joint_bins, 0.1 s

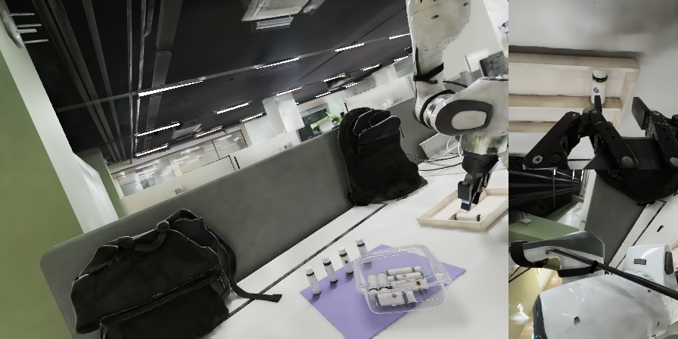R joints -13 26 -9 -138 115 167 -130, 427 -212 72, 40 0 -92, 5 100 2, 40. Camera 48 597 431, 89 -46 -5, -44 -81 -37

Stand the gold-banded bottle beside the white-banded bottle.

128 125 129 126 127 129 129 122
